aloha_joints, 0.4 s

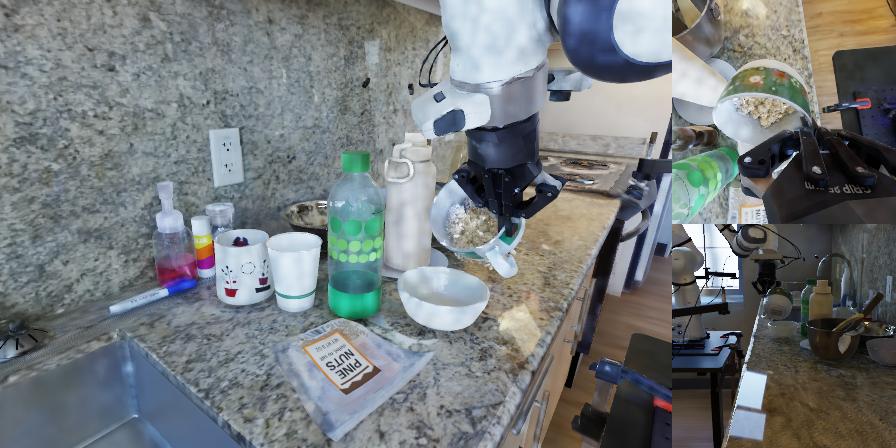R joints -9 -23 14 -160 -30 130 -60, 346 -65 167, -3 -46 -88, -99 11 -2, 6. Camera 207 445 330, 62 -72 -32, -76 -65 0
[-0.165, -0.398, 0.250, -2.791, -0.516, 2.268, -1.042, 0.07]

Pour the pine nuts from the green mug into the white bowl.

[-0.174, -0.394, 0.251, -2.752, -0.535, 2.202, -1.024, 0.01]
